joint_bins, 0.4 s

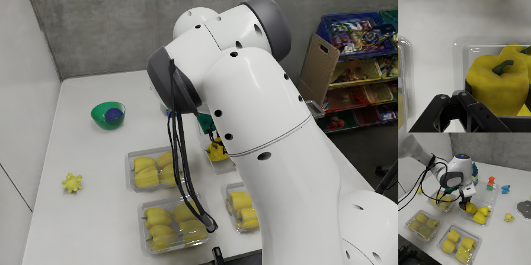R joints 27 45 -33 -111 42 144 56, 604 -66 124, 1 1 -100, 100 2 1, 62. Camera -112 214 860, 73 -19 -66, -26 -97 0

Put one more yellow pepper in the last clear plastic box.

127 128 129 127 127 129 128 100
